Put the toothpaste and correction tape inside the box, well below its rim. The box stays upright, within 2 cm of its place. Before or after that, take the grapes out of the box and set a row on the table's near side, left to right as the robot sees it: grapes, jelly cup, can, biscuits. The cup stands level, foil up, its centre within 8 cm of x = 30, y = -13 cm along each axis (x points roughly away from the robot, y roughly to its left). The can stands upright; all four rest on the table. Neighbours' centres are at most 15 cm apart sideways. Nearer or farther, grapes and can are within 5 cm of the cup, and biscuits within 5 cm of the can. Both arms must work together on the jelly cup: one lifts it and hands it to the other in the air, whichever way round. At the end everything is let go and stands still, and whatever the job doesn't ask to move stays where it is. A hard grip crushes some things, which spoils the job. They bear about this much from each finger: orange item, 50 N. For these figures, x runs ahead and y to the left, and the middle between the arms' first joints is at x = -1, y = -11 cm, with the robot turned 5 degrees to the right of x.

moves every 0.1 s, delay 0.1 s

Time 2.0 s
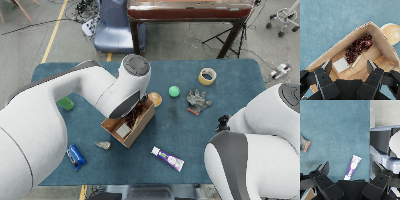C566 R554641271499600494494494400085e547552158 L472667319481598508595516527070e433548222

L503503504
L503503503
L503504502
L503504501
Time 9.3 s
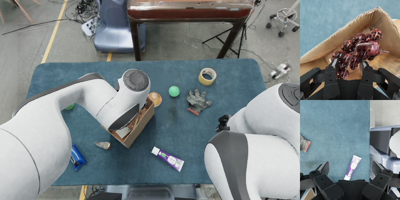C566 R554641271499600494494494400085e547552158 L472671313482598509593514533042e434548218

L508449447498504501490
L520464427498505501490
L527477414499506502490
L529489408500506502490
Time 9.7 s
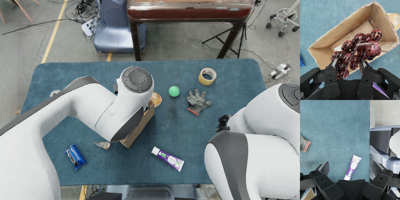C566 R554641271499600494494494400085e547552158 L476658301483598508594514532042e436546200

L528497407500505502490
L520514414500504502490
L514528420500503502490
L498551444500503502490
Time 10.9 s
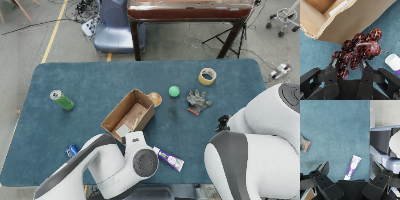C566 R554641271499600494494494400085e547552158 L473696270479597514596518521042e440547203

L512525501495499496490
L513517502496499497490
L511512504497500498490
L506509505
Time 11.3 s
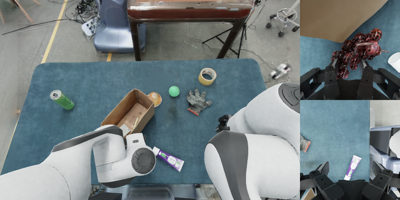C566 R554641271499600494494494400085e547552158 L476703268482598511597515521042e436548219

L503508507
L501507506
L502507506
L502507505
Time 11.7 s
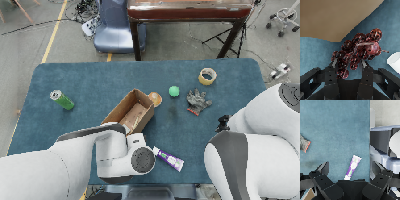C566 R554641271499600494494494400085e547552158 L476705268483598511597514521042e434549224

L502507505
L502505506
L502503506
L501502507
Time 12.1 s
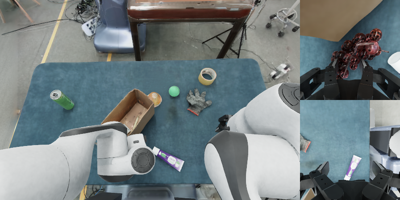C566 R554641271499600494494494400085e547552158 L476706268483598511597514521042e434550227

L501501507
L500501507
L501501506
L502502503
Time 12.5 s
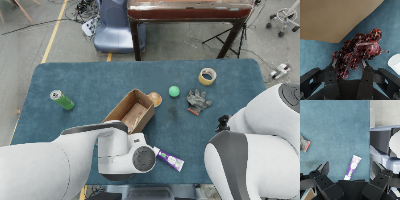C566 R554641271499600494494494400085e547552158 L476706269482598511597515521042e433550228

L501502501
hold
hold
hold
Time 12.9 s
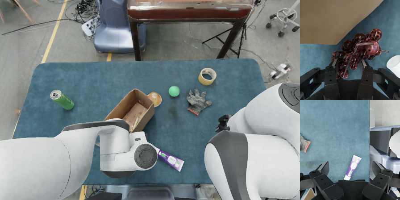C566 R554641271499600494494494400085e547552158 L477707270482598510596516521042e433551230

hold
L499499499500500500515
L499499499500500500515
L499499499500500500515
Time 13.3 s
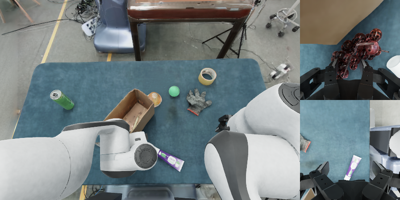C566 R554641271499600494494494400085e547552158 L477707270482598510596516521045e433551230

L499499499500500500511
hold
hold
hold
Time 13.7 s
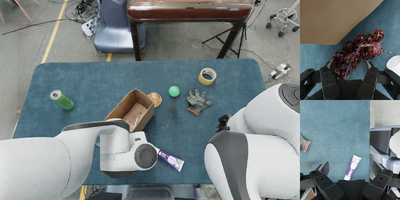C566 R554641271499600494494494400085e547552158 L477707270482598509596516521056e433551230

hold
hold
hold
hold
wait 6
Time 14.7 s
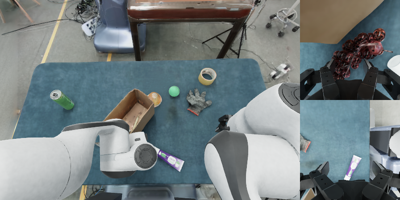C566 R554641271499600494494494400085e547552158 L477707270482598509596516521056e433551230

hold
hold
hold
hold
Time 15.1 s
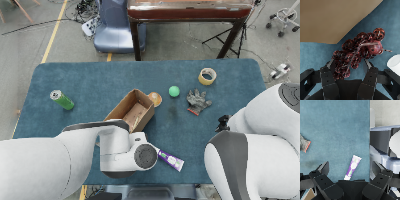C566 R554641271499600494494494400085e547552158 L477707269482598509596516521056e433551230

hold
hold
hold
hold
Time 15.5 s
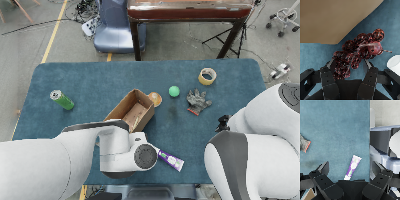C566 R554641271499600494494494400085e547552158 L477706270482598510596516521056e433551229

hold
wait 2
L503486499
L506472497
L504455497500510498500
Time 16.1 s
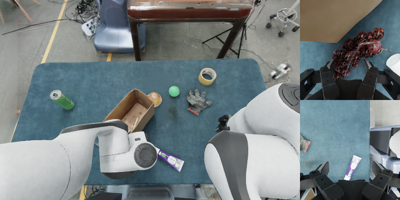C566 R554641271499600494494494400085e547552158 L479704268484599505596515522056e435550224

L497443498501520497500e527486371
L478446495501533495500e508491371
L465449490500543491500e484496380
L455457486498550487500e462500396
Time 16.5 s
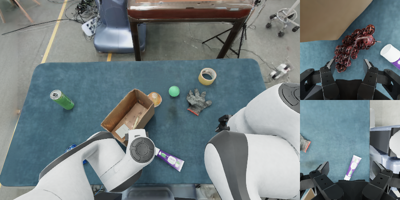C566 R554641271499600494494494400085e547552158 L476695268487599505599513506056e439547203

L446466480496554485500e464507403
L441475479495556484500e514530387
L438482479494558483500e557552384
L436485486496561482504e575555404
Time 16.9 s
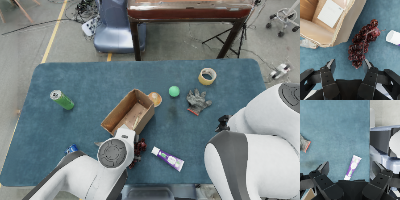C566 R554641271499600494494494400085e547552158 L466688266497600505597504475056e439548183

L433486494498565481500e573544434
L432486506501569478506e564528472
L433487516503572476500e549511510
L436489530505577472500e525493551
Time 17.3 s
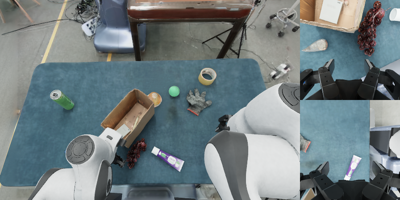C566 R554641271499600494494494400085e547552158 L454686266503600501586498450061e444552172

L439491541507580470500e498479585
L446500547510582467500e469471611
L454507554512583464500e441468631
L465519552513579463500e421469641
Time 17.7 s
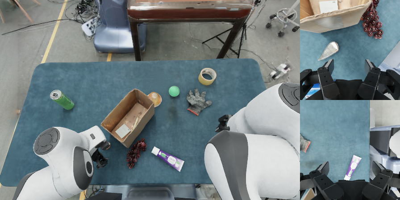C566 R554641271499600494494494400085e547552158 L440683270514599500552492415062e449552178

L473532547512574463500e406474647
L481541539511564466500e402481639
L487546530509553470500e405490627
L491543522505538477500e421498604
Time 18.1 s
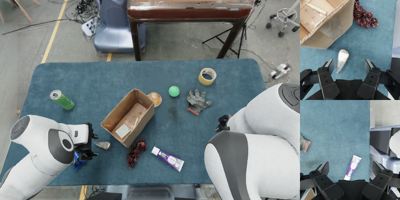C566 R554641271499600494494494400085e547552158 L435685278532595498507496400062e442547195

L496537515501523485500e441503579
L503526509497512492500
L508514507496507495500
L508506505497505497500
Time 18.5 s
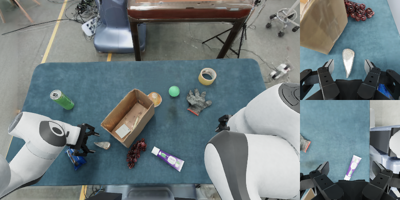C566 R554641271499600494494494400085e547552158 L431694281544589494483502401062e426546214

L507503503497504498500
L506504501496503498500
L506504500496502498500
L506504500496501498500
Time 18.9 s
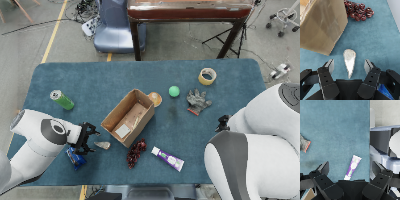C566 R554641271499600494494494400085e547552158 L432694282544590493480502402062e425546216

L505504501497499498500
L503503501
L501501501
hold
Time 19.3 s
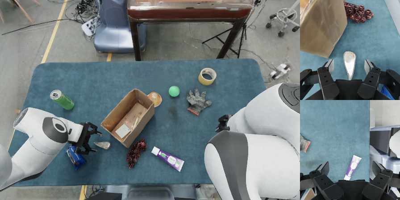C566 R554641271499600494494494400085e547552158 L433695282546588490480500402062e424547218

L499498500
L498498499
L498498499
L498498499
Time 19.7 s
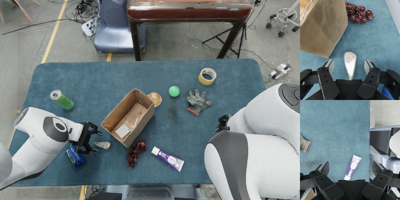C566 R554641271499600494494494400085e547552158 L433695283546588490480499402062e423547219

L498498499
L499498498
L499498498
L500498498
L500498498
L500498498
L500498498
L499498498
L499499498
L499500498
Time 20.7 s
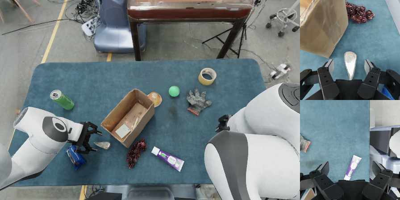C566 R554641271499600494494494400085e547552158 L433695283546588491480500402062e424547218

L500501498
hold
hold
hold
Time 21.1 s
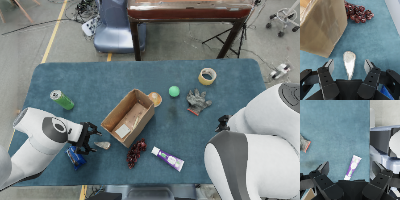C566 R554641271499600494494494400085e547552158 L433695282546589490480500402062e424547218

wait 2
L502511500
L505522500
L507533500
L510541500
L513543502
